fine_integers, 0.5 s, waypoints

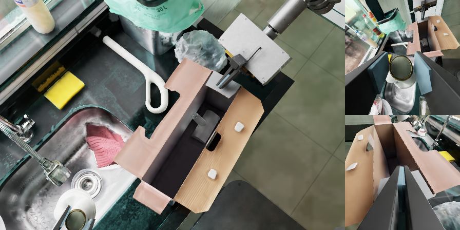R 478 -246 229, 12 81 -57, 99 -14 1, 0. L 481 188 383, 40 -74 -54, -90 -21 -38, 37. Camera 357 86 940, 21 -25 -94, -76 -65 0
47813,-24554,22852,-17768,-15465,-9354,0,48149,18789,38324,18126,-17605,13181,3671

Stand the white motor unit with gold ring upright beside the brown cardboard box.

47822,-24567,22859,-17775,-15459,-9345,0,44582,19004,21186,18039,-15900,8723,0
